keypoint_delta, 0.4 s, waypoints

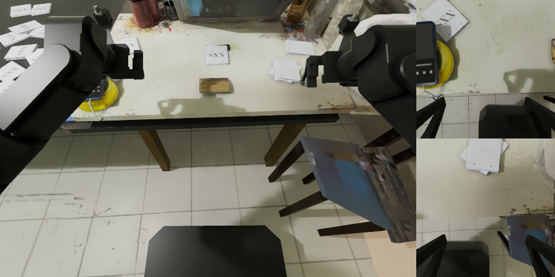R 293 336 364, 1 88 47, 100 -1 0, 97. L -225 332 386, -1 88 47, 100 0 2, 99. Base. Camera 482, 0 86 50, 100 0 0

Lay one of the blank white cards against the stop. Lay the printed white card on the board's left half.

R500500500505500500496500500 L500500500500500500500500500 B520498501
